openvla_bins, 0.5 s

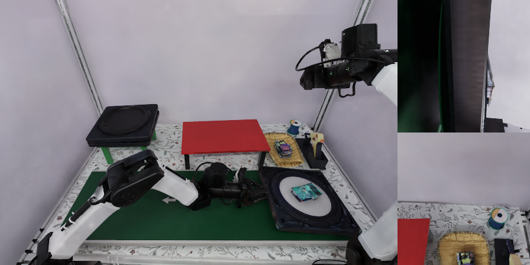R 385 -172 672, -1 -10 99, 100 -4 0, 78. L 222 205 688, 100 8 5, 9 -83 -56, 21. Camera 667, -2 -80 -60

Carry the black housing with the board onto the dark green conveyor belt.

128 128 128 128 128 128 226 130 135 134 128 125 132 0
